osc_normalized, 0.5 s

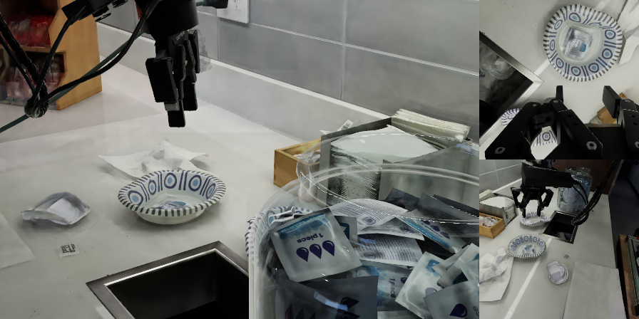R 580 162 163, 13 1 -99, 68 73 10, 53. Camera 228 -569 406, 48 80 -36, 86 -52 0

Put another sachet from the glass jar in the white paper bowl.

[0.042, -0.036, 0.046, -0.057, 0.033, 0.069, -0.35]
